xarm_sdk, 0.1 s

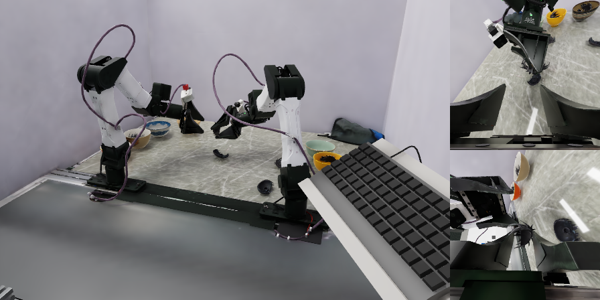R 324 53 121, -6 95 -31, 37 -26 -89, 45. L 325 120 144, 41 -89 -21, -89 -35 -28, 80. Camera -875 -388 592, 87 30 -40, 32 -95 0
right.set_servo_cartesian([324.2, 53.2, 121.4, -108.9, -19.6, 10.4])
right.set_gripper_position(447)
left.set_servo_cartesian([324.8, 119.5, 143.9, -126.9, -69.5, -119.8])
left.set_gripper_position(794)

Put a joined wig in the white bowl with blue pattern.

right.set_servo_cartesian([330.7, 50.0, 132.0, -106.2, -23.9, 10.9])
right.set_gripper_position(382)
left.set_servo_cartesian([321.1, 104.1, 136.7, -116.3, -68.1, -136.1])
left.set_gripper_position(787)
